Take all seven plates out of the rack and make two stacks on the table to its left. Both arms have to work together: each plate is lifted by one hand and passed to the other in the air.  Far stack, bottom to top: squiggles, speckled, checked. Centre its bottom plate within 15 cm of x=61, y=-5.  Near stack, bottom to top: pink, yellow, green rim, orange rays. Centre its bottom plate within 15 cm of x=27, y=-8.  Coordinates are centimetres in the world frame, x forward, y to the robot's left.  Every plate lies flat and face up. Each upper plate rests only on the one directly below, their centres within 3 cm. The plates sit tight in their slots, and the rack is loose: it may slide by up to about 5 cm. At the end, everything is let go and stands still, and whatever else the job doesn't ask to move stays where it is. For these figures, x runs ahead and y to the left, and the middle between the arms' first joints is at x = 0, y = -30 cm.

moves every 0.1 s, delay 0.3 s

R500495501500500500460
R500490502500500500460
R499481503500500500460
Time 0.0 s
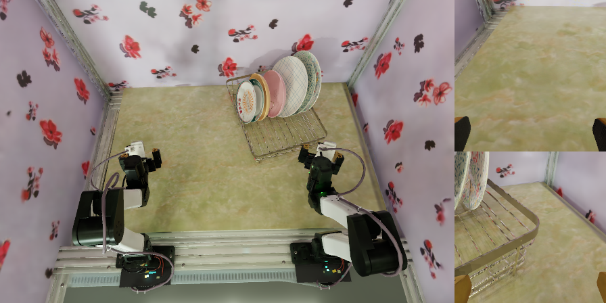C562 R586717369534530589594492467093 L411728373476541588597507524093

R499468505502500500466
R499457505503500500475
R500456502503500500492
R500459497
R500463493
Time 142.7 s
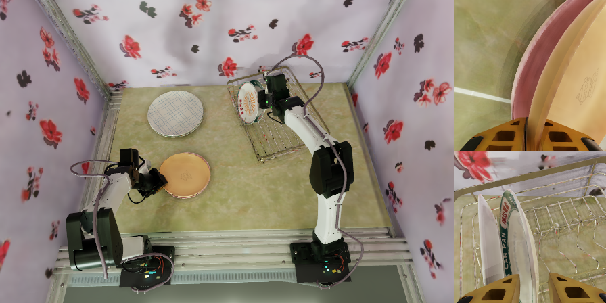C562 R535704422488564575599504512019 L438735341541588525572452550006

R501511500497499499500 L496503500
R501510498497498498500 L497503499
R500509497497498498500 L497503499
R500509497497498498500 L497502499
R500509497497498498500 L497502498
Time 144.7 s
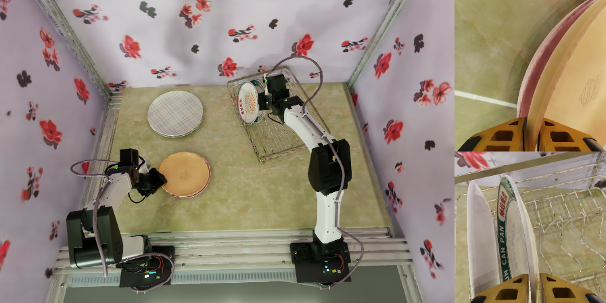C562 R535708422488568573599503514006 L435737341536590525574456551012

R502487502502504498495 L499470496503503493500
R502479502503504497495 L500463497505505493500
R503471501504503496496 L501460498506505492500
R508454502507504498496 L502452502507506492500
R512438504510505501496 L502446503507506491500
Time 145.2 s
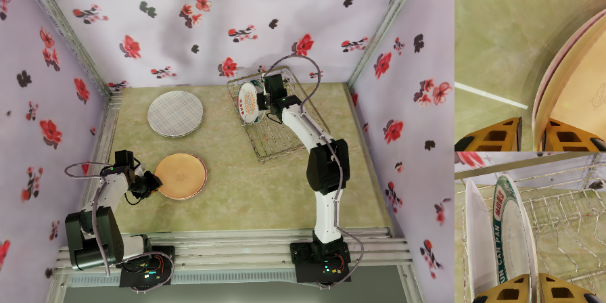C562 R535708422492569572599498513005 L430737338532592522573461556015

R517423505513506504496 L502440503507506491500
R520412504516505507496 L504438500507506491500
R516429501514504506496 L510452499507506490500
R522429492512505509497 L514449498508506491500
R528424485511505512497 L515443498508505491500
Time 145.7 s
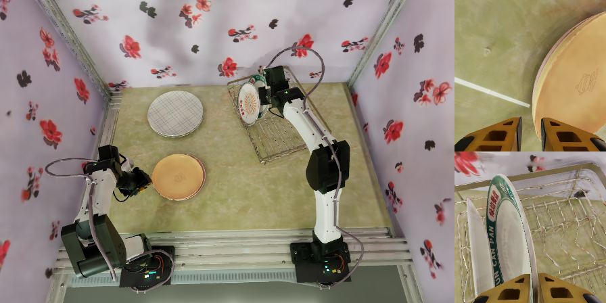C562 R538698423497568573599493511004 L423725337530593522574463556015

R523429486511505512497 L515447503510504491500
R526427482511506515497 L519454510512503492500
R525431477509506517497 L526466513511502493500
R526435472507505520497 L529466519512501493500
R520444477507504516497 L526467519513501493500
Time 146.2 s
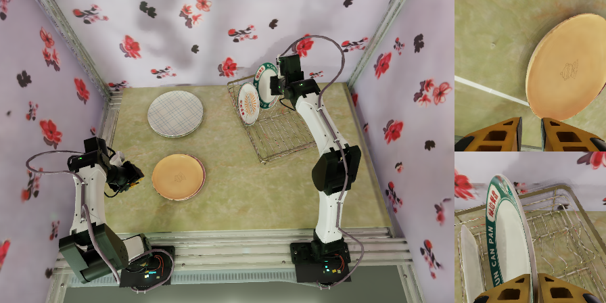C562 R547685423496565576600499506004 L421712336529593523575463555015

R514444472507505520497 L528466526516499493500
R508444466507506523497 L532466531518497493500
R495449462506507527497 L540463539521497492500
R484456460506508529497 L542460542523496490500
R474471463504508529497 L545456542524495488500
